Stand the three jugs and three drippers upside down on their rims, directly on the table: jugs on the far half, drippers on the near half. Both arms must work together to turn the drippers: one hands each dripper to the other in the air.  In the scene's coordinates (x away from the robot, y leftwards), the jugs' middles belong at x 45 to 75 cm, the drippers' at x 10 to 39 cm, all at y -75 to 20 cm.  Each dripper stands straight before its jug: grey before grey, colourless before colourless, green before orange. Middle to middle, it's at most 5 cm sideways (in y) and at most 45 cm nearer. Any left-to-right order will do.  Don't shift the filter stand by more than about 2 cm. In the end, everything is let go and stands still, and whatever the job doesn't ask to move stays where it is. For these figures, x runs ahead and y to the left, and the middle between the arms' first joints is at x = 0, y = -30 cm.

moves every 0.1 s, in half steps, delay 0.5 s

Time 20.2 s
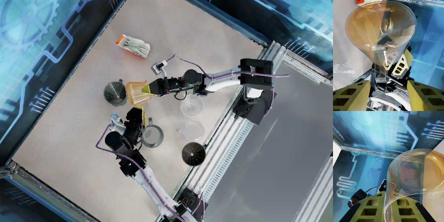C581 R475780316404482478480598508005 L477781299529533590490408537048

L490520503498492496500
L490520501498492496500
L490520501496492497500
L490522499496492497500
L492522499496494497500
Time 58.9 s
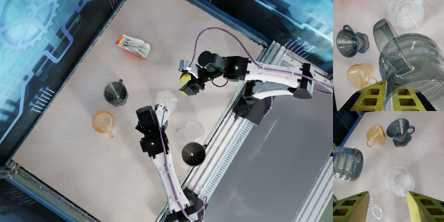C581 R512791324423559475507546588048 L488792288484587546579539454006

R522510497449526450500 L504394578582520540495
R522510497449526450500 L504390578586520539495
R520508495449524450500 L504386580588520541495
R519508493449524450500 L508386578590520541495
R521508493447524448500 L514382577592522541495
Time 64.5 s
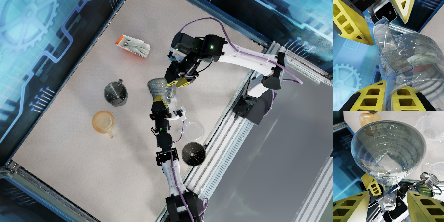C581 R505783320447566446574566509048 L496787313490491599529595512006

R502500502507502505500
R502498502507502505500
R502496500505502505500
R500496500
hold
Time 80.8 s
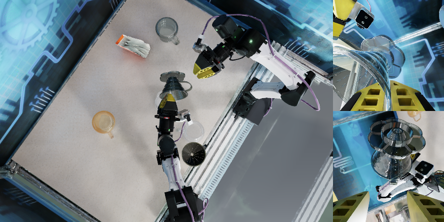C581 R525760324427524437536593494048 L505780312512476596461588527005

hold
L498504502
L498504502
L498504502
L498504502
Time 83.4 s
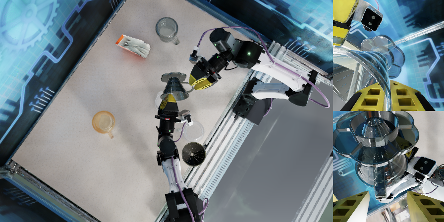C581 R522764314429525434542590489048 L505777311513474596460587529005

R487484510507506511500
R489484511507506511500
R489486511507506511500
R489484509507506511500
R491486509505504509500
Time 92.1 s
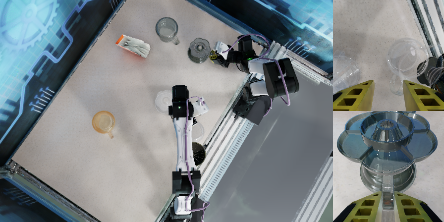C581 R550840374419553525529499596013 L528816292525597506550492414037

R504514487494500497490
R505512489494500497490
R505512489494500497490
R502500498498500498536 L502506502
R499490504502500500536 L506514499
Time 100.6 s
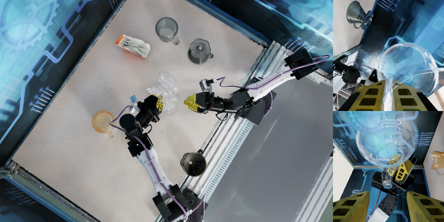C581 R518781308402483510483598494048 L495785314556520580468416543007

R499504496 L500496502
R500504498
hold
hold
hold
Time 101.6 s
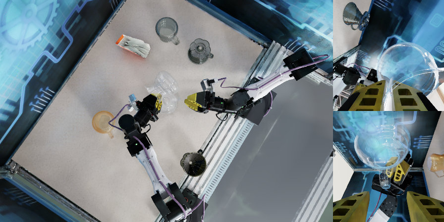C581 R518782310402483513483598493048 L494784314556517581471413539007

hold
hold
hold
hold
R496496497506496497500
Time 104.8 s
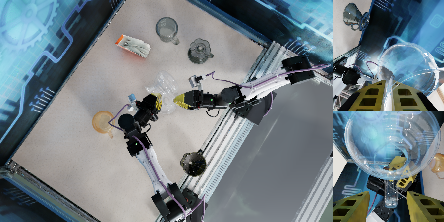C581 R507777308401486502486599503048 L494784314556518581470413540007

R500498500500500502486
R500496500500500502487
R500496502500500502487
R500498500 L500502500500500500531
L500502500500500500531
R500496500 L500502500500500500523
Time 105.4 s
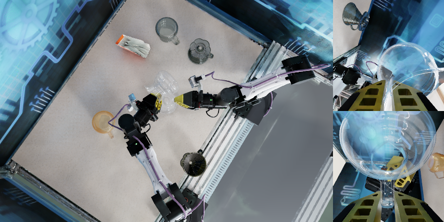C581 R507778308401487501487599503015 L494783314556518581470413539007

R502490502
R504488501
R504488501
R504488501 L498502496
R502488502 L495502493
R502488502 L483500474
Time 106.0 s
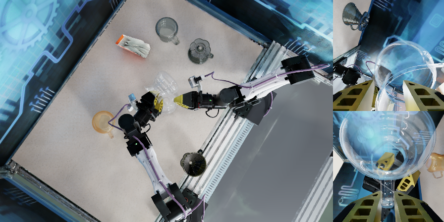C581 R506779308401488501489599504015 L494783314556518581471413539038

R504488501 L468498454
R501490504500500502490 L459498429498500502500
R497494504502500500490 L462508412494502503500
R495500507 L480520426492504499500
R483510510513500488490 L508536424487504506500
R472518516521500479490 L532556421483504512500
R458526522530498470490 L547568411479504521500
R450538523538496463490 L549570409478502529500
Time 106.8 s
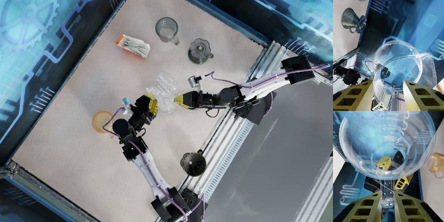C581 R507778308401487501487599504015 L487779309553517583473410535038

R446554521541494456490 L545578413474502534500
R446570519544492450490 L543588414470504534500
R450576519544492448490 L544594416466508535500
R452574520544492450490 L546596415464510533500
R453572524542494450490 L548594415464514533500
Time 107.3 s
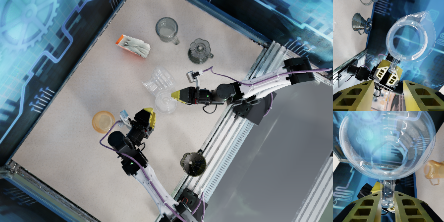C581 R503777313400491503492599513015 L488778296550523584487407534038

R455570526542494452490 L550590415464516533500
R455570530542496452490 L550588417464522531500
R458572532542496452490 L552586419464524531500
R458574534542496452490 L550588419463526529500
R460576535542498452490 L550586417463526527500
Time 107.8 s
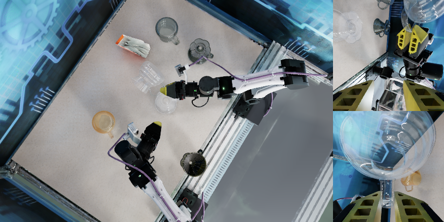C581 R492784319401514502514592537015 L495784283541543581515410541038

R462578537544498452490 L548584417463528527500
R465578539544500452490 L546582417463530525500
R467580545544502452490 L546580417463532525500
R468582550546504454490 L546580417463532523500
R469584554546504454490 L544580416463534523500
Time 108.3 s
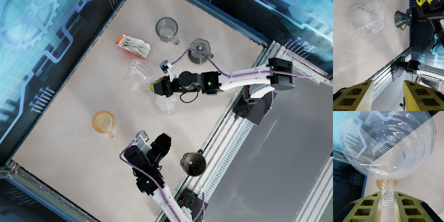C581 R482793325407536506532574558015 L501792273534562570543423547038

R471586556548506451490 L542578416463534523500
R473584556548506451490 L540576416462534521500
R475584556548506451490 L539576414462536521500
R481592555546508454490 L537574415462536519500
R487598552543508456490 L535572415462536519500
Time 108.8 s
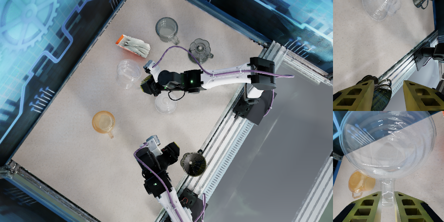C581 R471804330416554512543550576015 L508800264529577557567441545038

R504582544532508464490 L527558428465526513500
R513578535524508471490 L524552432469520508500
R518568528518510480490 L520548437471516506500
R514566526514510484490 L522548437470516504500
R511566523512510486490 L520544439470514502500
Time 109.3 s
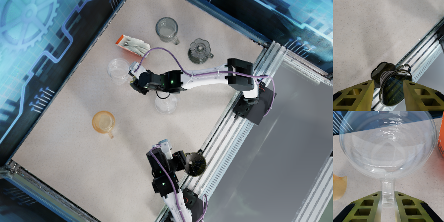C581 R461816336428565526548520585015 L515809256524587542586461533038

R511564523511510489490 L519540441472512500500
R513554523509512491490 L517536445471508498500
R515552520509512491490 L517536447473506497500
R519554520509512491490 L517534447473506497500
R521560520509512489490 L517536447473506497500
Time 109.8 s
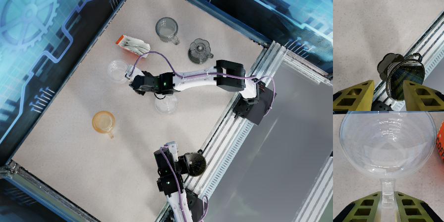C581 R460826339435569531548506587015 L517813252520592534593471523038

R523564519507510489490 L517534445473506497500
R525564519506510487490 L517534445473506497500
R524560517507510489490 L515532448473504495500
R522554517507510489490 L515532448475504495500
R522548517507510489490 L514530450475502495500
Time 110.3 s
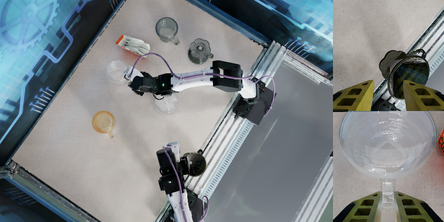C581 R459830339434568532549506587015 L518815250518593531595475519038

R522546517507510489490 L514530450475502493500
R522546517506510487490 L514528452475502493500
R522546517506510487490 L514528452475502493500
R524546517506512487490 L512526456477500495500
R522540515505510489490 L510518468483500496500
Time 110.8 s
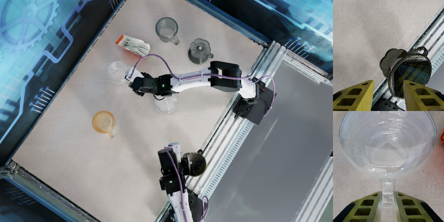C581 R459832339435568532549505587015 L518816250517594530596477518038

R519528510503508492490 L506510481490500497500
R519526506501506492490 L503504492494498499500
R516526502499504490490 L501504496
R516526498499502490490
R514524496499500490490
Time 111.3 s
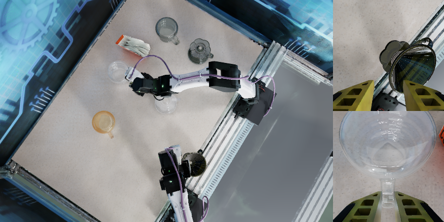C581 R459835341436568535550503587015 L520818245519595523595477518038

R514524496499498490490
R514524496499498490490
R514522496499498490490
R506506499499498496535 L504504503500500498500
R498490502502498500535 L509510505498500496500
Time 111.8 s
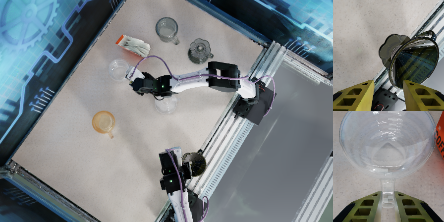C581 R460835342437567538553502585015 L520819243520596520595477519038

R500472500502498502525 L515522506497502494500
R494436497501500510500 L520532512499502494500
R499404490502498514500 L518538516
R508380483502500516500 L515536526508498497500
R510366481501500520500 L512530531512498496500
R505358479501500522500 L510524533512498498500
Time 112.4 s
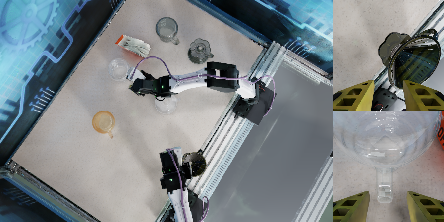C581 R462839342440570538553499585048 L521821243520596517595476520038

R498378482501498524500 L506516531514498498500
R492404487501498520500 L506508529512498498500
R489420491500500518500 L501502526512498498500
R487422492501500520500 L501498524510500499500
R485420492501500520500 L501498520510500497500
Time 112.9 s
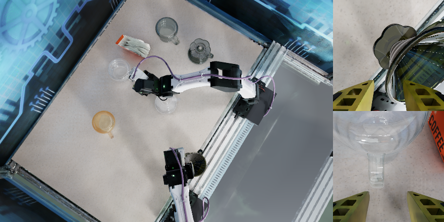C581 R466836342444573539553496584048 L524829241522597511595476520038

R483418492501498522500 L502498518508500497500
R483420492501498522500 L502496518508500497500
R483432494500500518500 L502496514508500497500
R486456498502500514500 L504496512506500497462
R488482500501500508500 L503496508504500498462
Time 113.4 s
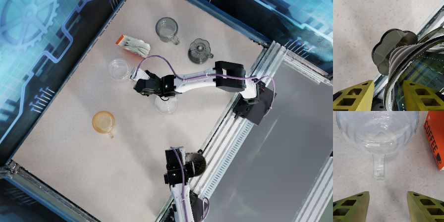C581 R468832341444573539553496584048 L525831243522597513595476520038

R488492500 L502498504502500500484
R488492500
R490492499
R490492499
R492478499 L498482500
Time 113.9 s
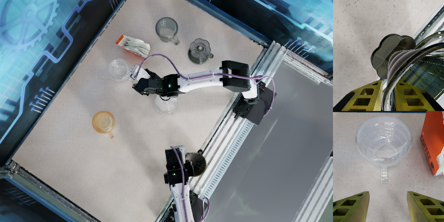C581 R467823340439569539553500585048 L525831245523596516595474519010

R494464499 L496466501
R501444494492496501500 L491438505506502503496
R515434488486494498500 L486412514513502506496
R533440478473490493500 L473404524524506515496
R544452468463486493500 L459408527531508520496
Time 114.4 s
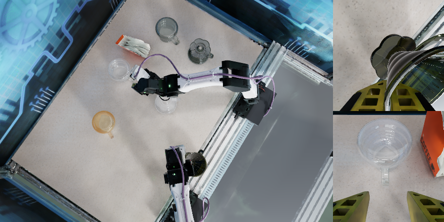C581 R466822340437568539553500585048 L525831245523596517595474519005

R551470459454482490500 L447420529536510528496
R555486461450480486500 L442426536538512531496
R557494460448478487500 L439426542543514535496
R559494456448478487500 L436424549547516536496
R560494450446476487500 L433420559553516539496
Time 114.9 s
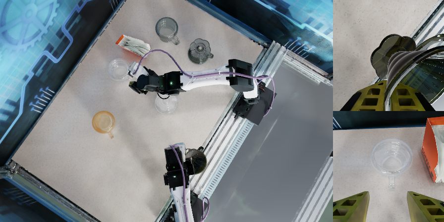C581 R465810338432565534551508586048 L524821249521595525595475517005

R564498445446476485500 L432414567560516541496
R566504445443476483500 L431410573562516542496
R567506445443476483500 L429410576562514542496
R569506445443474483500 L433412575562516542496
R569504445443474483500 L437414575562518542496
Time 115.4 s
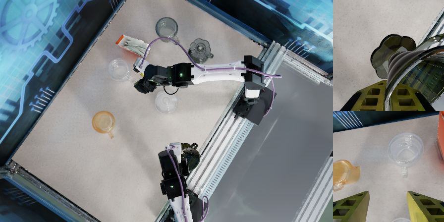C581 R470801332429569510542531585048 L515812252510591541599485509005

R567500443444474485500 L441418572564518542496
R567498441442474485500 L442420570564518540496
R569496441442474485500 L442418570564518542496
R569492441442474485500 L441410572566518544496
R569488443440474486500 L441408572568518546496
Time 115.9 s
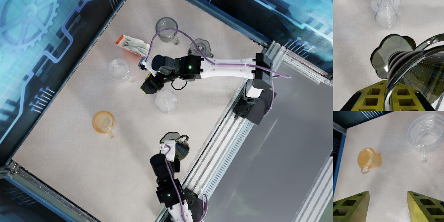C581 R476795325428567483532554578048 L504802261496576565600504501005

R567484443440472486500 L441410572566518546496
R566484445442474487500 L444414570564518544496
R560484450446474489500 L450412563560516545496
R555488455452478490500 L460412552556514541496
R544484464459480493500 L467414543551512538496
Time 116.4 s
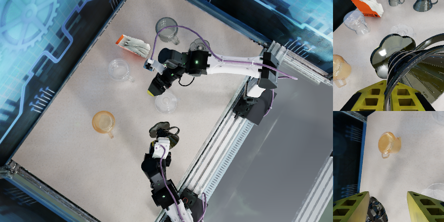C581 R483790317432559457524574563048 L494796270490554583598521499005

R538484469463482495500 L472420534547510534496
R533486476467484496500 L473428528540508531496
R531490478471486498500 L477434523536506530496
R532492480473488497500 L480438519532506528496
R528494484477488497500 L484444514527504525496
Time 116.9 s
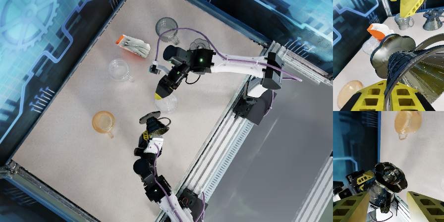C581 R491786309439547436522587544048 L485792279489530595593536499005

R526492486477488497500 L483448512525504523496
R526492486477488497500 L483452512525504523496
R528496486479488497500 L483456510525502521496
R527500488483490496500 L487460506521500520496
R523500491485490496500 L490460501518500516496
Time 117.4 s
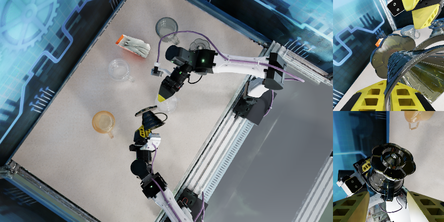C581 R493783305442538428520592533048 L481788283491515599590544501005

R521504493487492496500 L492460501516500514496
R519506493487492496500 L492464501514500514496
R520506495489492495500 L492468501512498513496
R520506495489492495500 L492472501509498511496
R518504496491492495500 L494478501507498509496
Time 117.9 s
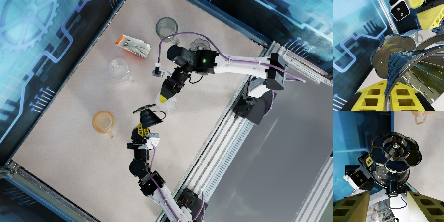C581 R495781304443534425519594528048 L480786285493508599588548503005

R515504494494494497500 L496484501505498505496
R511502494496496497500 L496488501
R508504497 L498492500
L498494500
L498494500
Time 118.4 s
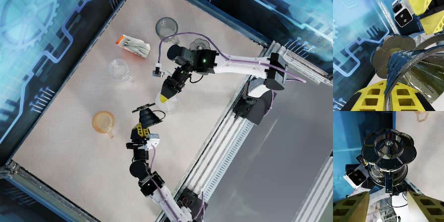C581 R496781304444532423519595526048 L479783285493503600586551504005

L498494500
R500504500 L498496500
L498496500
L498496500
L500496500
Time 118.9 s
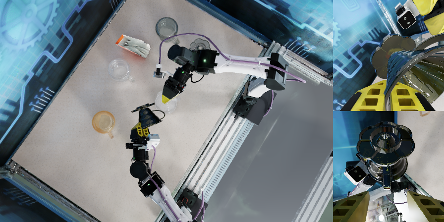C581 R497781303446530421519595524048 L479782285493502600585552505005

L500496500
L500496500
L500496500
L500496500
L500496500
L500496500
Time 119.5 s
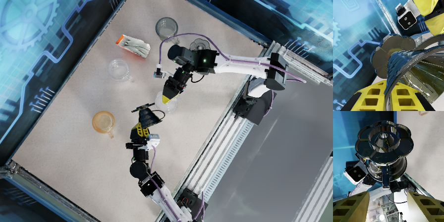C581 R497782303447530421520595523048 L479782285493502600585552505005

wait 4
R497500492502502502500
R498500484502504504500
R494502469503506506500
R490500457503508510500
R487494461504506512500
R478490473504508512500
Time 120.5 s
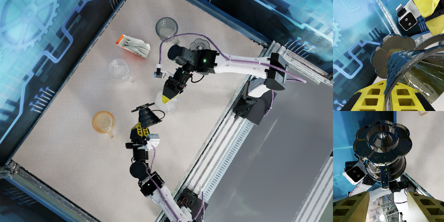C581 R497782303447531421520595524048 L479782285493501600585553506005

R475490481502508512500
R477494481501506510500
R481496480501504510500
R482496482501502508500
R480500484501502508500
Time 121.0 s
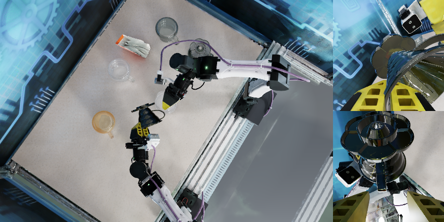C581 R497784297445533423522594525048 L479782285493502600585552505005

R480504484499502506500
R480504484499502506500
R482506488
R485510492
R485512496
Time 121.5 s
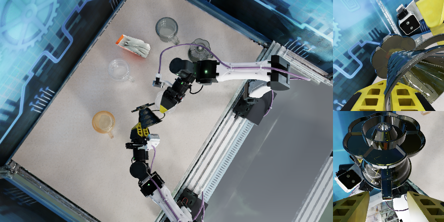C581 R495783294443532425520595526048 L479782285493501600585552505005

R487512496
R487514496
R487514496
R487512496
R492506497
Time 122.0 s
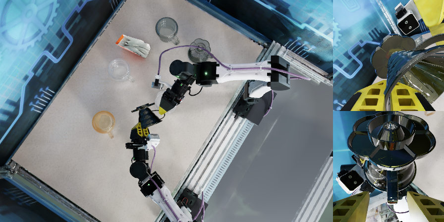C581 R494782293442531425518595525048 L479782285493501600585552505005

R496500499
hold
hold
hold
hold
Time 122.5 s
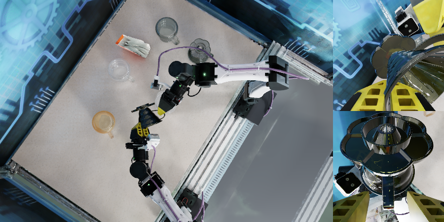C581 R493784292442531425518595525048 L479782285493501600585552505005

R502502500500500500460
R502502500500500500460
R500500500500500500473
R500498500500500500487
R500498500500500500488
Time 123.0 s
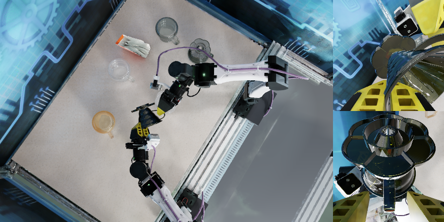C581 R492784292441530425517595525048 L479782285493501600585552505005

R500498500500500500488
L500500502500500500534
L500500502500500500534
L500500500500500500523
L502506500
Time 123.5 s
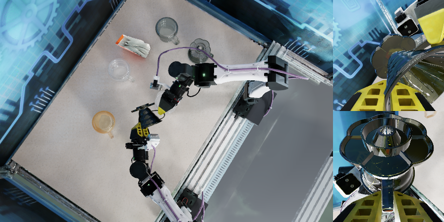C581 R492784292441530425517595525013 L479782285493501600585552505005

L502506500
L502506500
L501506496
L501506492
L502506467
L503508443
R500500498504498501490 L504516421495500495500
R499504496506498501490 L511528412491502489500
R500504498506500501490 L512532440491504489500
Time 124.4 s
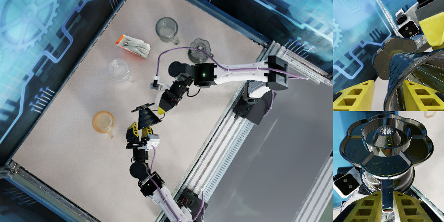C581 R492784292441530425518595525013 L479781285493501600585553506037

R493510493517500508490 L511536458486500482500
R488516485528498515490 L506546469482496470500
R485526478539498519490 L496544470479486462500
R481530476545498524490 L486534470479480460500
R475530479550498528490 L479526475478476458500
